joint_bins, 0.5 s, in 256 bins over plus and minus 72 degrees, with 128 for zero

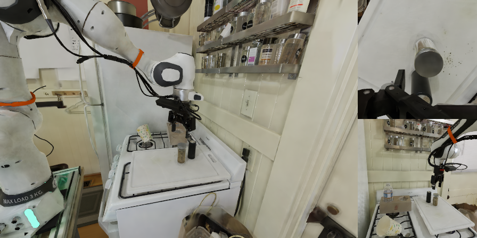R joints 2 4 -6 -121 1 124 -24, 552 -33 193, 0 1 -100, -32 95 1, 87. Camera 262 -551 470, 45 84 -32, 89 -46 5

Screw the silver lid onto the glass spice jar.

128 130 128 126 129 132 127 255
